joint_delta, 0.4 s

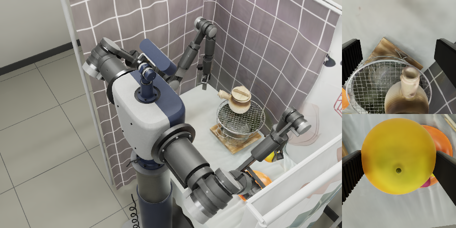R joints -58 99 94 -102 -7 130 13, 500 -238 234, 7 7 -100, -29 -95 -9, 67. L joints -132 -100 -90 102 13 -143 56, 478 240 311, 1 0 -100, 78 62 1, 72. Camera -385 -733 1582, 36 54 -76, 83 -55 0

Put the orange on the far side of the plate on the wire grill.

R525516486564508454546495 L500500500500500500500502
